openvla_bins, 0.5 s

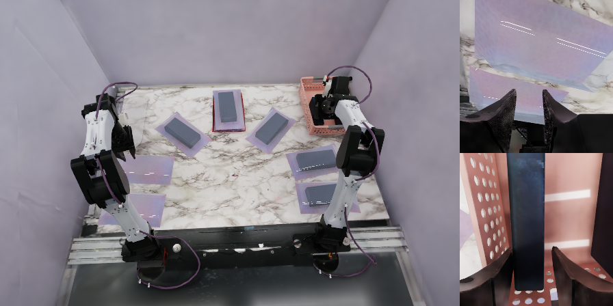R 400 -167 1115, 1 -12 99, 100 3 -1, 44. L -384 8 953, -3 42 91, 95 -26 15, 30. Camera 959, 1 -49 -87

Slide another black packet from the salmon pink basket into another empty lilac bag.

128 128 128 128 128 128 127 128 128 128 128 128 128 88
